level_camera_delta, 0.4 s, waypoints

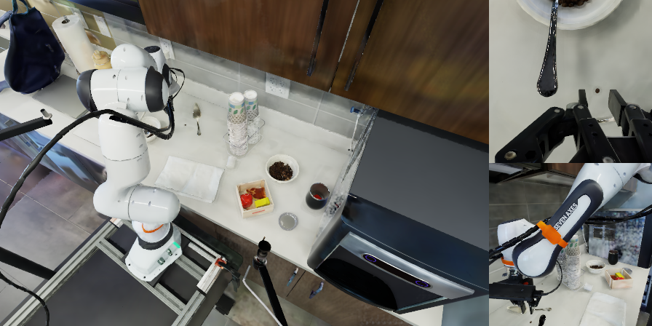R -349 979 976, 2 100 2, -7 -2 100, 30. Camera 1106, 0 82 57, 100 0 0

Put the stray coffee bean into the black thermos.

R542583525497478501501
